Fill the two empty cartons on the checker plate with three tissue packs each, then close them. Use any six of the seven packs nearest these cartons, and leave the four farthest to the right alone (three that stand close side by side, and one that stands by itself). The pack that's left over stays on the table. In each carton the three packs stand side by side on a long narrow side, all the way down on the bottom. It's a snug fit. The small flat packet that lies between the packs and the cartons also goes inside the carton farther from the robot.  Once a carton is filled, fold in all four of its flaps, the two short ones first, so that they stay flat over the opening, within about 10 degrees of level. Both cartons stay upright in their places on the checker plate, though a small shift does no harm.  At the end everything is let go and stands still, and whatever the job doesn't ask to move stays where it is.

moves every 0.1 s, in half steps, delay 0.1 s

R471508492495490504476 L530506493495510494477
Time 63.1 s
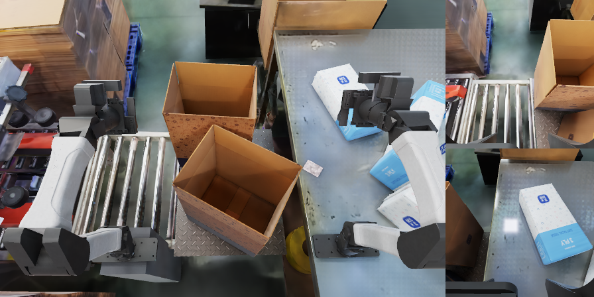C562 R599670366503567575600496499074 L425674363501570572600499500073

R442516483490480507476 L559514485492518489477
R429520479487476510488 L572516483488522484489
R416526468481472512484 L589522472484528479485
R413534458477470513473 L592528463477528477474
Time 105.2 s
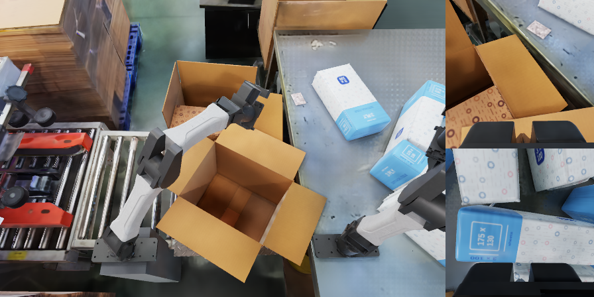C562 R649679325525597497578478441000 L529710387547574549579489440000

R484488432486510501500
R484486439487508500500
R483484445489508498500
R486484448492508499500
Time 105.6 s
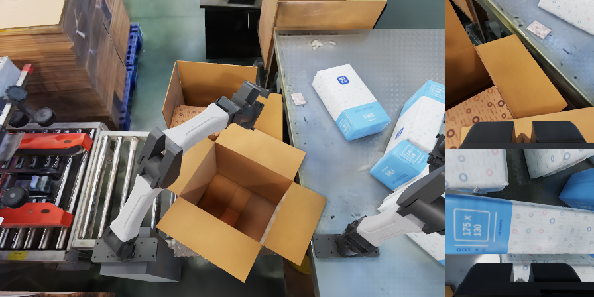C562 R649680319523597492576477439000 L529710387547574549579489440000

R486484448492508499500
R486486448492508499500
R484486452492506499500
R486484458492504499500
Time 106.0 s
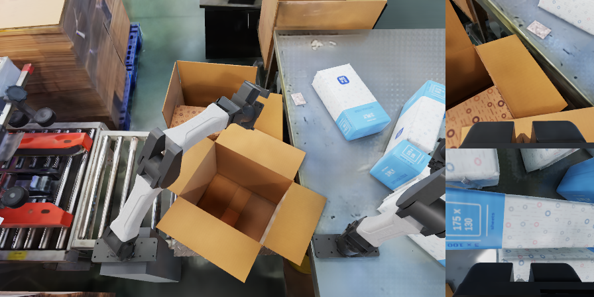C562 R648680316522597490574477437000 L529710387547574549579489440000

R488484464492504499500
R489484468493504498500
R489484468493504498500
R490484470493502498500
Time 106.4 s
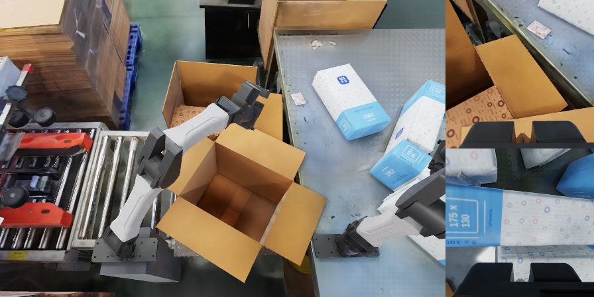C562 R648680315521597489574477437000 L529710387547574549579489440000

R489486473495502496500
R493490480
R496496491
hold
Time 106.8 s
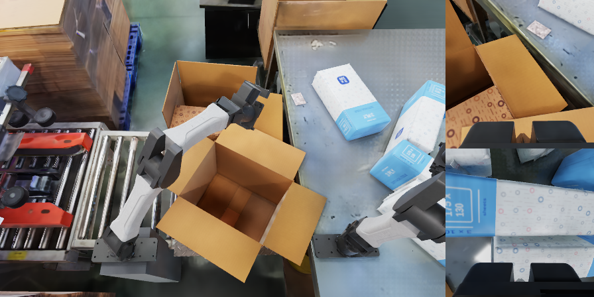C562 R646678311523596487573474437000 L529710387547574549579489440000

hold
R502502503
R502502503
R502502503
R502502503
R502502503
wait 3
R505530504502506506500
R508558504506512511500
R507564512507512512500
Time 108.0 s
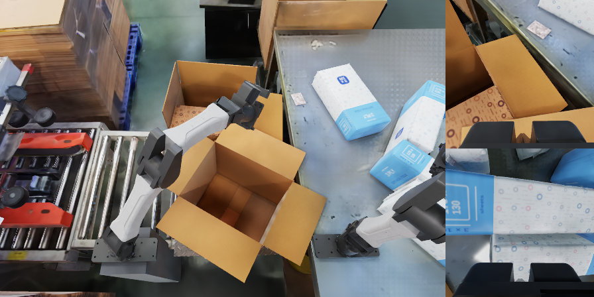C562 R646679310522596485572474436000 L529710387547574549579489440000

R506554528511508512500
R500532543519504508500
R488520544520504507500
R474514542523506510500
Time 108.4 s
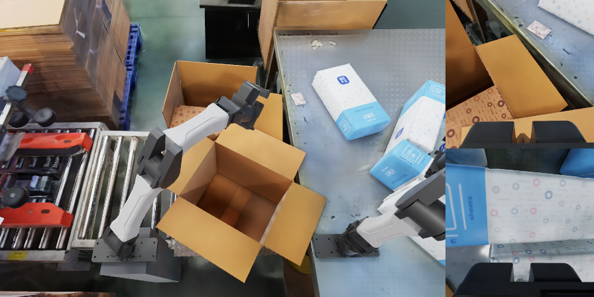C562 R646686310515598485572479434000 L529710387547574549579489440000

R466510541524508512500
R446508548526506515500
R427506556529502521500
R408504570531494527500
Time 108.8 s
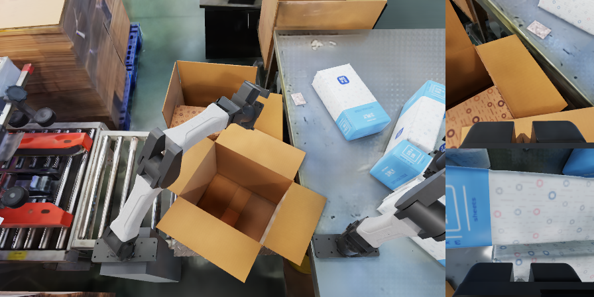C562 R645687311515598487571481433000 L529710387547574549579489440000

R396504579531488531500
R394504583527484532500
R394504583524480532500
R393504581521478531500
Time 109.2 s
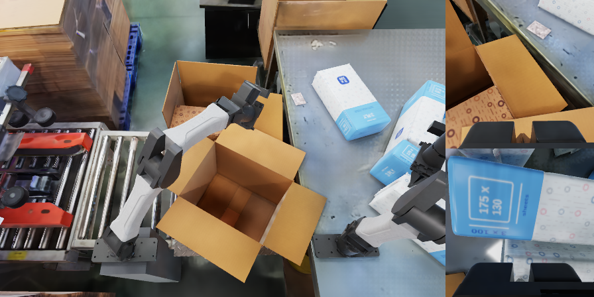C562 R635686319510599495580489441000 L529710387547574549579489440000

R393502581521476531500
R392502582520474530500
R393502584519472528500
R392502589521470527500
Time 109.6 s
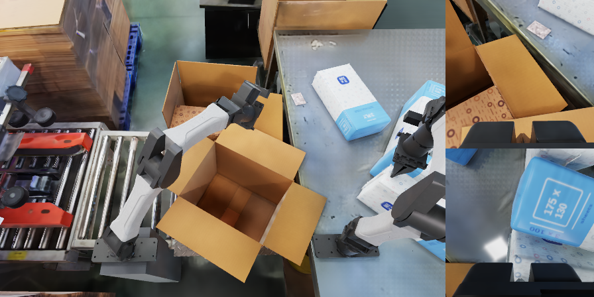C562 R624686327505600500590495457000 L529710387547574549579489440000

R393504591521470527500
R396504591519470526500
R396504594519472526500
R394504595521472524500
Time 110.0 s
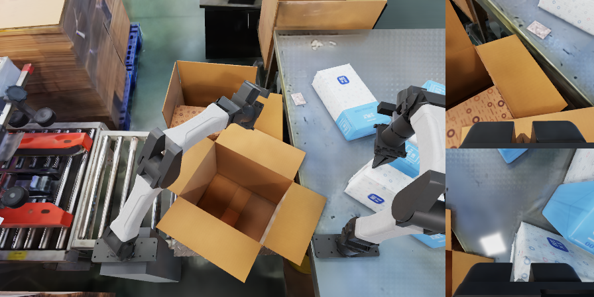C562 R614686333501600501596499473000 L529710387547574549579489440000

R392504597523474523500
R391504598524474525500
R389504599524476525500
R389504599527478525500
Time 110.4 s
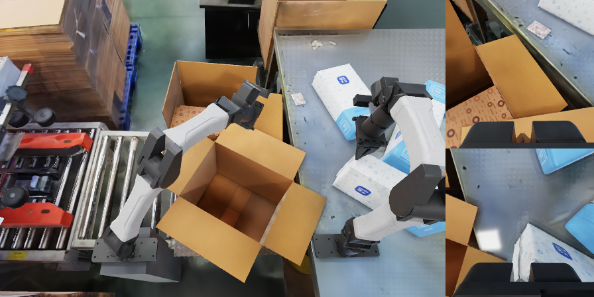C562 R603686340498600502600502490000 L529710387547574549579489440000

R389504599527480525500
R411504585525488523500
R448498554518496517500
R479492529512504509500
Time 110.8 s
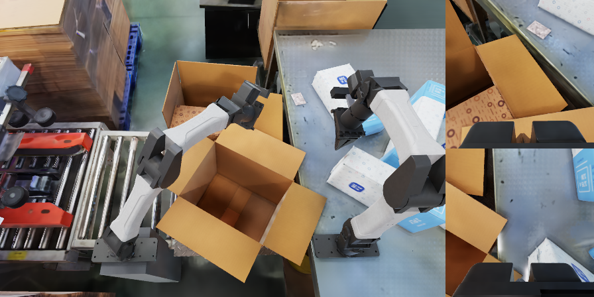C562 R591688350490599508599510503000 L529710387547574549579489440000

R492488513505504504500
R501488504503504500500
R504484499502504499500
R506480495500506497500
R504476495
R500474497504504499500
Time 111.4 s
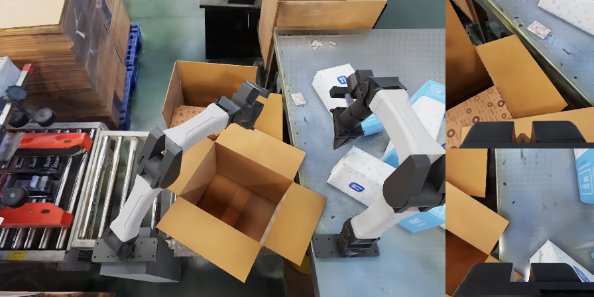C562 R591688349490599507599510503000 L529710387547574549579489440000

R498450501512498496500
R498428501518494491500
R498432501520494493500
R498448497515496494500
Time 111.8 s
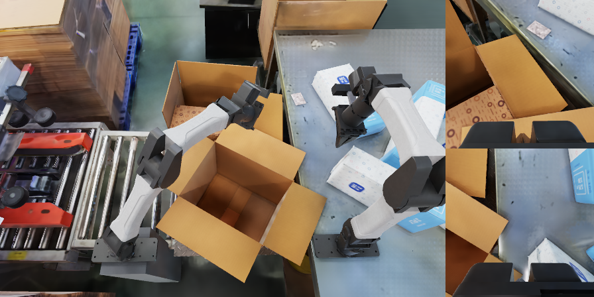C562 R591684350491599511600508504000 L529710387547574549579489440000

R496468491508496497500
R495478494
R493480498506496498500
R494480499506496498500
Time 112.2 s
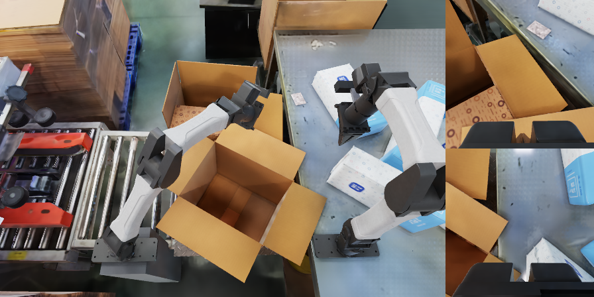C562 R592681349493599513600507504000 L529710387547574549579489440000

R496482501506498498500
R497484500
R499490498
R499496498
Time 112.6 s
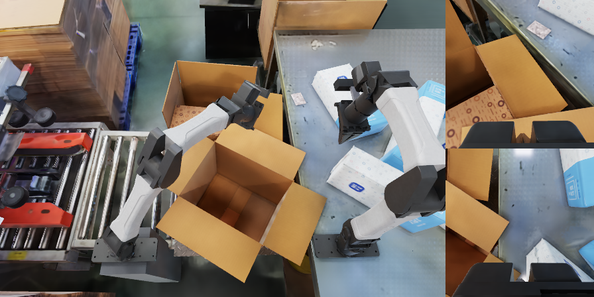C562 R591679350494599515600506506000 L529710387547574549579489440000

hold
hold
hold
R525500483498502491500
R551498469497504482500
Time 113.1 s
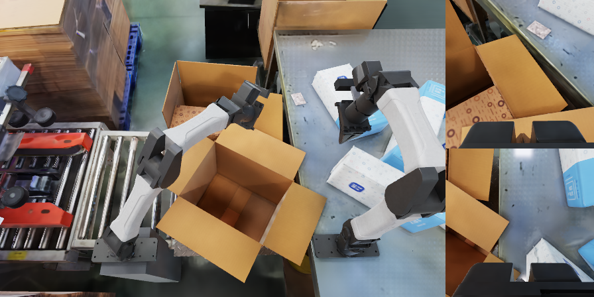C562 R591679349494599516600505506000 L529710387547574549579489440000

R560498460494504479500
R572500446491504474500
R581506438485504471500
R574510442484504472500
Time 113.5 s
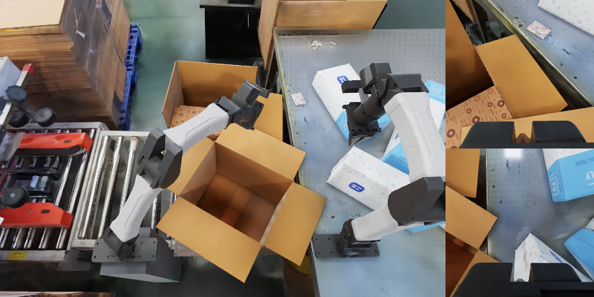C562 R598676345504598517600495504000 L529710387547574549579489440000

R574520439481504472500
R574528436479504473500
R560528447481504479500
R535540473484502489500
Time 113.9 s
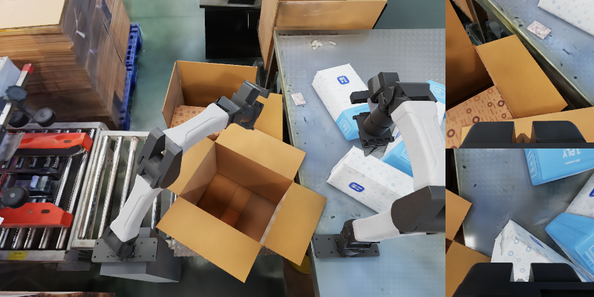C562 R608678337517598511598482503000 L529710387547574549579489440000

R509554498488500501500
R495562506489500508500
R490564517493502510500
R480552530501502514500
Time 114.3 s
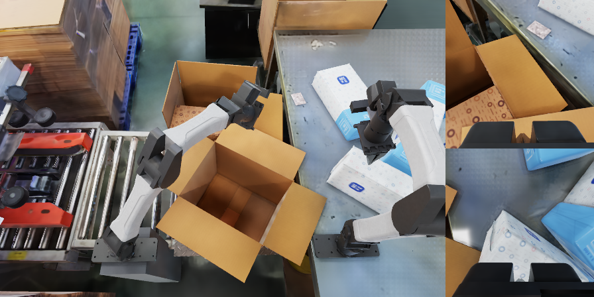C562 R610682333520598504598480504000 L529710387547574549579489440000

R470544540507502520500
R461534545513502523500
R453528548515504526500
R439526549513504530500
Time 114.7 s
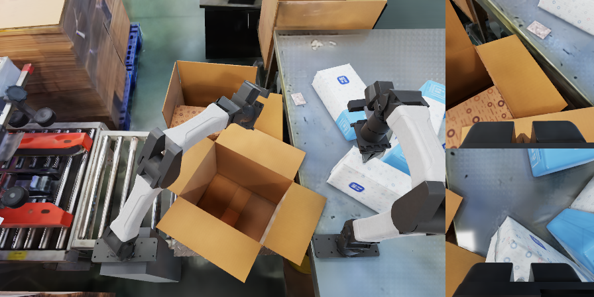C562 R608685336515599508599485503000 L529710387547574549579489440000

R427526553513502533500
R418522557511502534500
R418518560511502534500
R435514554509504528500
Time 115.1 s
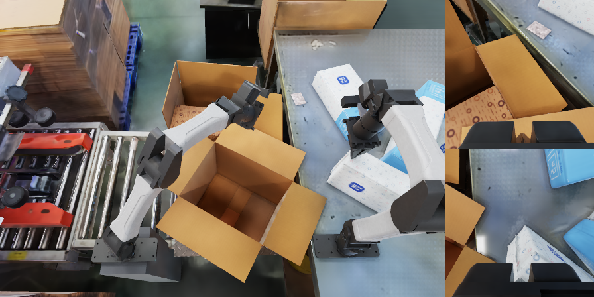C562 R598686341502599513600497505000 L529710387547574549579489440000

R443512551508504524500
R448512547507504522500
R448512544506502521500
R459514539503502518500
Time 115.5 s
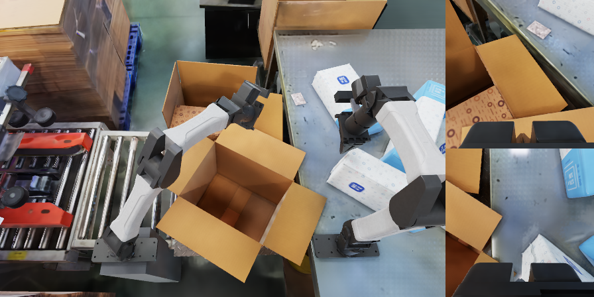C562 R593686345496599516600504505000 L529710387547574549579489440000

R476514528501502512500
R490514520500504507500
R495514516
R498512511500504503500
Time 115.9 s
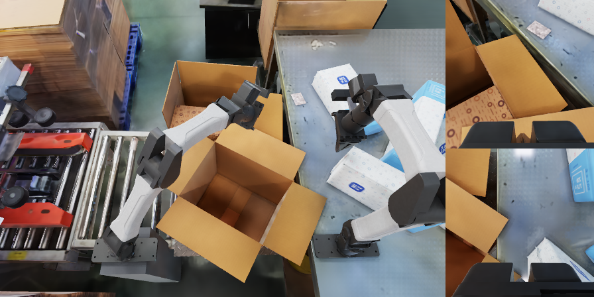C562 R591686346493598516600506506000 L529710387547574549579489440000

R503512508497504500500
R508512504
R510510500496504498500
R510510500495504496500
R507510500496502498500
R506510501494504499500
R506510501494504499500
R506510501494504499500
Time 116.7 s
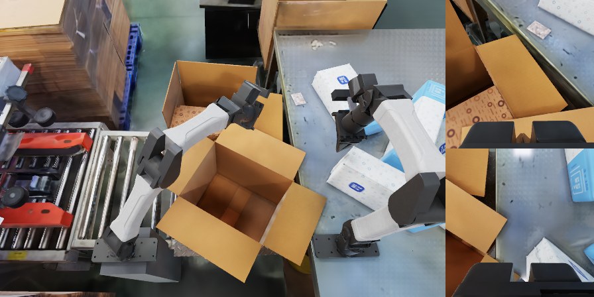C562 R591686346494599516600505505000 L529710387547574549579489440000

R506510501
R503510500
R501510502
R501508502
R503504500
hold
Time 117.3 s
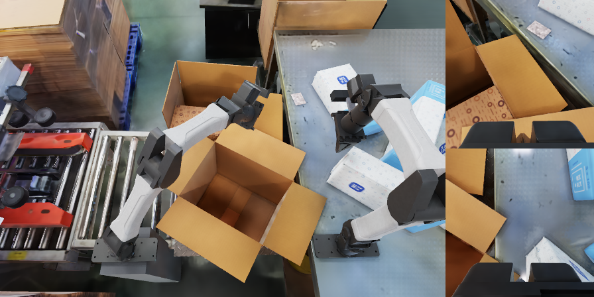C562 R591687346495599514600505505000 L529710387547574549579489440000

hold
hold
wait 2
R500474500
R499448498
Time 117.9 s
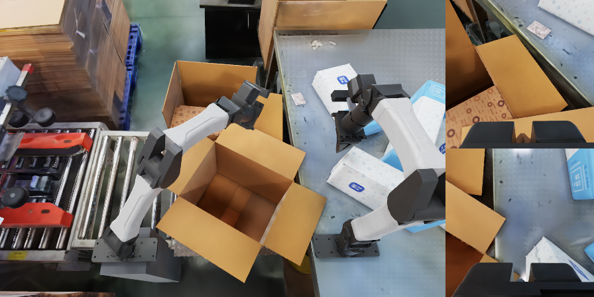C562 R591687346495599513600505504000 L529710387547574549579489440000

R525448483497498492500
R551464461491498484500
R571484438480496477500
R559488445484492479500
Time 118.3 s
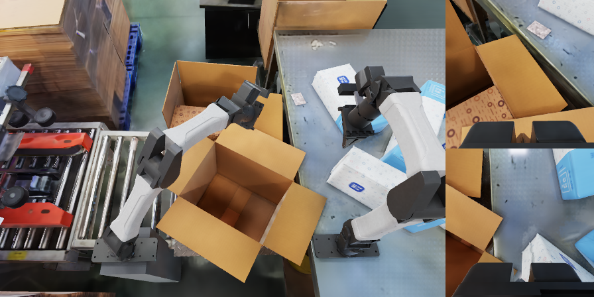C562 R597681344500599511600500501000 L529710387547574549579489440000

R562488446486488478500
R566490445487488477500
R578492438487488472500
R562494446489488478500
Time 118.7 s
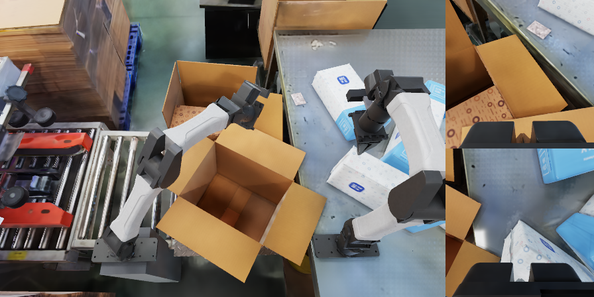C562 R605680339509600505600491502000 L529710387547574549579489440000

R554504449490486480500
R546514458492486483500
R544520462492488483500
R530524480499490488500
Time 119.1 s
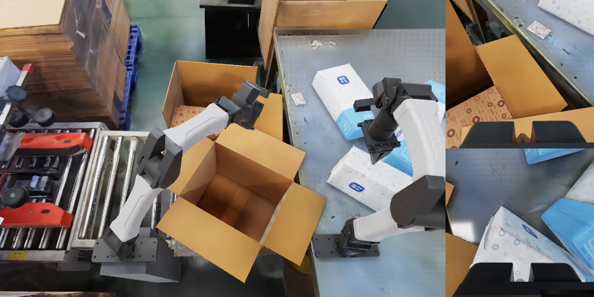C562 R613681332518598497598482504000 L529710387547574549579489440000

R518526497504490492500
R510522507508490497500
R504518515510492500500
R500516517511492502500
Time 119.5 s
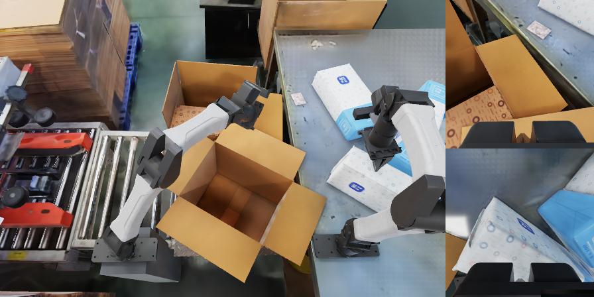C562 R616685329521598493598480507000 L529710387547574549579489440000

R496518515510494503500
R494520515509494506500
R489522516509494508500
R488522517509494508500
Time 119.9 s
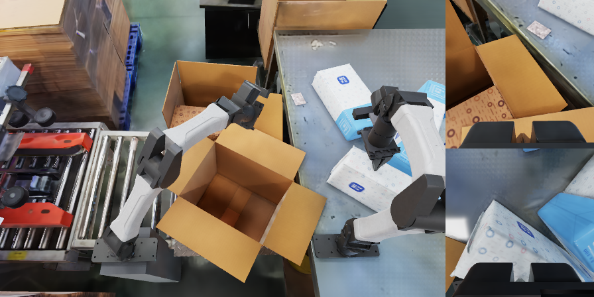C562 R616686330521598495598480506000 L529710387547574549579489440000

R488520514507494510500
R490518513506494508500
R490518513508494507500
R490518513508494507500
R490516513508494507500
R490516513508494507500
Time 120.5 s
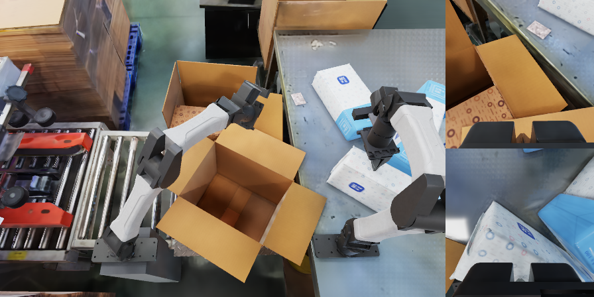C562 R616687330521598495598480506000 L529710387547574549579489440000

R490516513506494508500
R490514513506496508500
R490514513505496506500
R491512512505498506500
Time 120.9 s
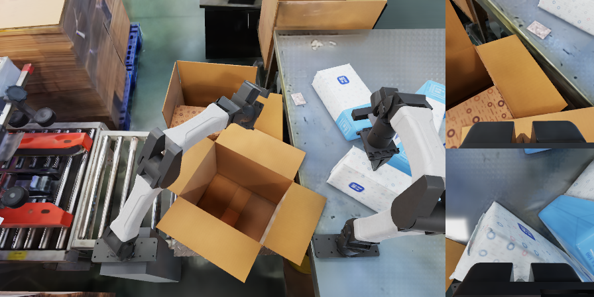C562 R616687330520598496598480508000 L529710387547574549579489440000

R491512512505498506500
R490512513505498506500
R490512513505500506500
R491512512505500506500
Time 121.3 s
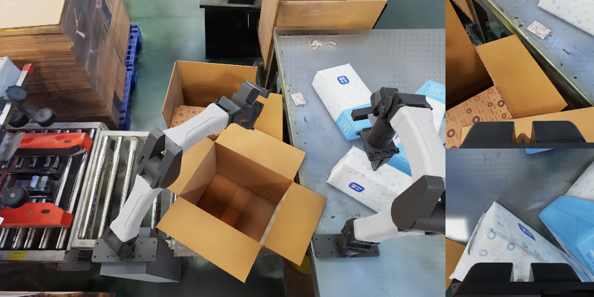C562 R616687330520598496598480509000 L529710387547574549579489440000

R491512512505500506500
R490512513505500506500
R490512513505500506500
R491518512505500506500
R491526512505500506500
R481528524508498511500
R471528535513498518500
R458528544515498524500
R445528554519498531500
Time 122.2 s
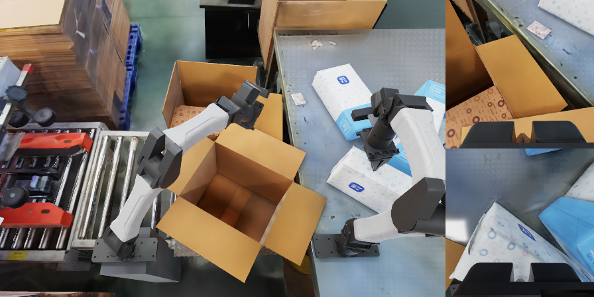C562 R616687330520598498598480509000 L529710387547574549579489440000

R427526566523496540500
R409526579529496548500
R387524593532496556500
R372520602534494562500
R376522599533494557500
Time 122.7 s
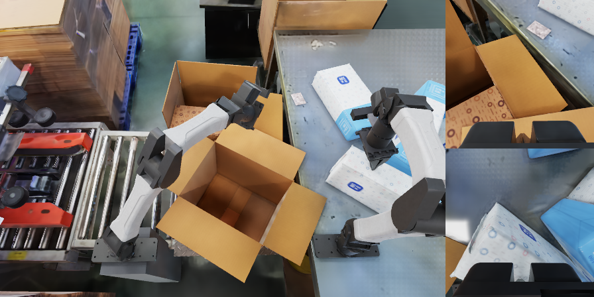C562 R614687331517599500598483510000 L529710387547574549579489440000

R389524589527498552500
R396524584525500549500
R394522585523500547500
R392522587523498547500
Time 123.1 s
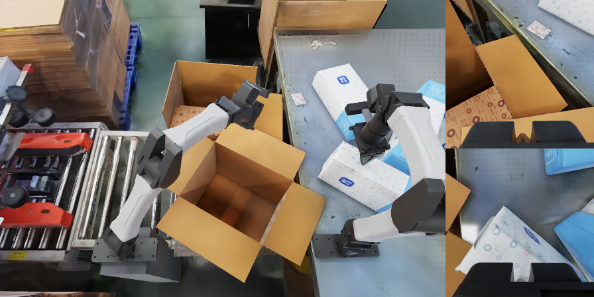C562 R608687335508600505599491512000 L529710387547574549579489440000

R400522583522498546500
R420522570519500538500
R435522560516500531500
R439522556515500529500
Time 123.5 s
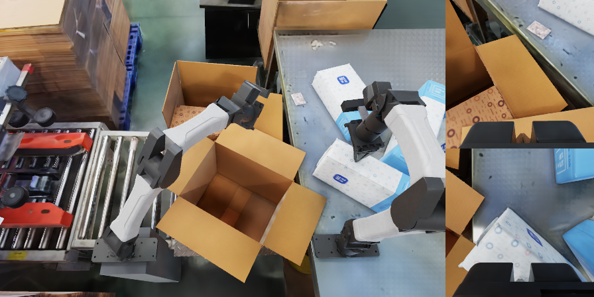C562 R603687338502600508599497513000 L529710387547574549579489440000

R446522551512502526500
R454520545511502522500
R457520540509502518500
R464518535508502517500
